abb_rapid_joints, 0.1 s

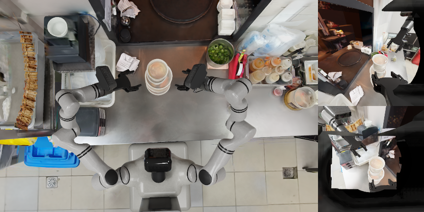R joints 93 54 -92 -40 -86 -112 152, 423 -119 435, 29 51 -81, 87 -49 0, 62. L joints -73 -58 79 62 78 98 -156, 432 90 430, 33 -72 -61, -91 -43 0, 62. Camera 201 -3 1537, 10 -1 -100, -4 -100 1
T_ROB_R: MoveAbsJ [93.4,53.6,-92.3,-39.9,-85.5,-112.1,152.4], vmax, fine, tool0;
T_ROB_R: g_MoveTo 62.0;
T_ROB_L: MoveAbsJ [-72.5,-57.9,79.2,61.9,77.9,97.7,-155.8], vmax, fine, tool0;
T_ROB_L: g_MoveTo 62.0;

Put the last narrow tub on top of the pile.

Stop;
